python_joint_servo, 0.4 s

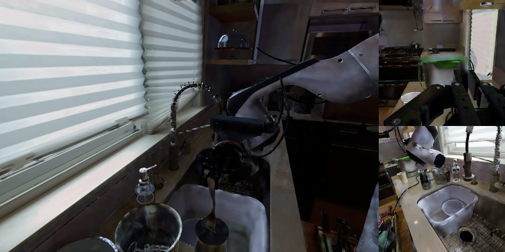R joints -15 -14 7 -144 88 77 48, 401 233 304, -6 99 10, 100 6 -2, 15. Camera 311 525 529, 42 -84 -34, -89 -45 1
arm.servo_j([-0.256, -0.236, 0.123, -2.519, 1.537, 1.340, 0.846])
arm.gripper.move(0.015)

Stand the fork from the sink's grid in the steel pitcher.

arm.servo_j([-0.262, -0.086, 0.117, -2.533, 1.502, 1.323, 0.672])
arm.gripper.move(0.000)
